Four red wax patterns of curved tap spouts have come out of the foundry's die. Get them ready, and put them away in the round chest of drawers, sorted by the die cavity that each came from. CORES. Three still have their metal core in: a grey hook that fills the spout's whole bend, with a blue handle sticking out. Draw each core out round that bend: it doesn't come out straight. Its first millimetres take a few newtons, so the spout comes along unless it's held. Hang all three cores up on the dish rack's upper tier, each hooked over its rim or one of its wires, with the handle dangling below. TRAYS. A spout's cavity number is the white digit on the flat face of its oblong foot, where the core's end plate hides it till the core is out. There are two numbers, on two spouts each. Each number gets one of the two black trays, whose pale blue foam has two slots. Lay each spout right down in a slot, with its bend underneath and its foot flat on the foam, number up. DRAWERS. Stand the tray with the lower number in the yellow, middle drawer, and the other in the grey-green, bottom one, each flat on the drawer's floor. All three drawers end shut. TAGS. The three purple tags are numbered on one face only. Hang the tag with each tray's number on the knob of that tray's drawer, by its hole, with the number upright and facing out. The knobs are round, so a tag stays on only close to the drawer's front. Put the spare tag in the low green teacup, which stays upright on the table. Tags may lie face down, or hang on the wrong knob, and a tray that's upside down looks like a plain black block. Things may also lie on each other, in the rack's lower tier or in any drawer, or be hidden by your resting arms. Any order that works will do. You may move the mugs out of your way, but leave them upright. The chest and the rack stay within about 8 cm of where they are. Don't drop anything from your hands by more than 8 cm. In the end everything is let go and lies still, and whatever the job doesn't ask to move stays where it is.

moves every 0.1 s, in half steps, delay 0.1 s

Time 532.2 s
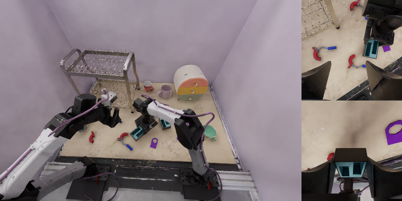C552 R484687334493600502569506428061 L451639335545562564582499443077

R524560481493504482490 L484516498494494508500
R524556481493504482490 L487514498492496507500
R523558480493504482490 L491512498494496505500
R523556480493504482490 L496508499
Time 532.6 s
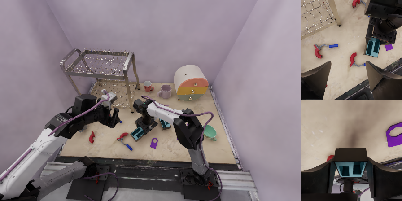C552 R485689334493600502569506427061 L449641335542565563583500444077

R523560480493502482490
R526556479493502482490
R526552479493502482490
R526546479492502484490
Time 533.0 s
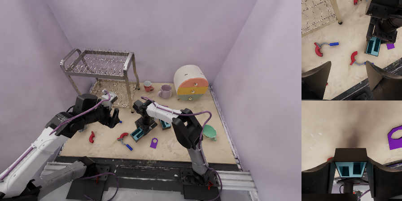C552 R484691334494600502569506427061 L448642335541566563584501445077

R526542479494502485490
R526542479492502484490
R527542478492502484490
R523534480494502485490
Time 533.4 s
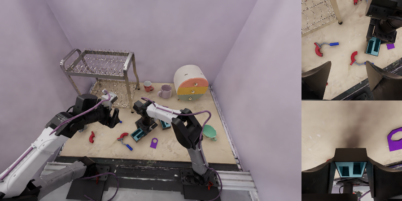C552 R485693334495600501569504427061 L448642335541566563584501445077

R516522485496502489490
R510508493498502493490
R504500498
hold
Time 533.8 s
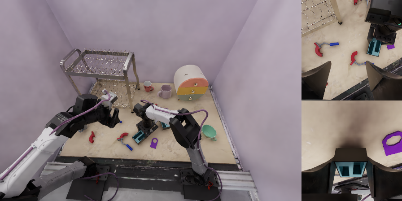C552 R487697332500600500568500427061 L448642335541566563584501445077

hold
hold
hold
hold
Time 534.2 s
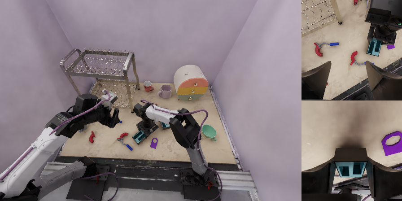C552 R487697332500600499568499427061 L448642335541566563584501445077

hold
hold
R498496503
R498496503
R498496503502500501518 L504516495492490497500
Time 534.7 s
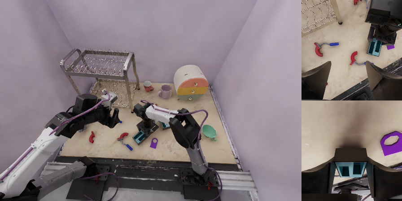C552 R488697332501600499568498427061 L448642335541566563584501445077

R498496503502500501518 L507532488484478495500
R498496503502500501515 L509548482476466495500
R498496503 L507566478472460497500
R498472503 L499580474467452500463
